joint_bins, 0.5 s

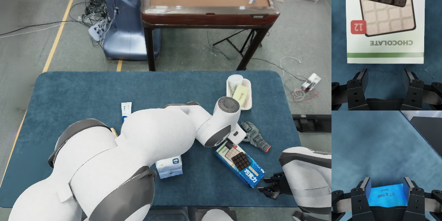R joints -16 2 -42 -166 24 150 17, 158 -474 42, 2 30 -95, -62 75 22, 46. L joints -37 41 -19 -104 1 145 43, 358 -305 41, -13 -15 -98, -63 77 -3, 50. Camera 164 -47 875, 40 -1 -92, -3 -100 0

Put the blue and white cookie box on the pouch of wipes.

131 133 135 128 143 131 123 137 124 131 128 129 129 130 124 149
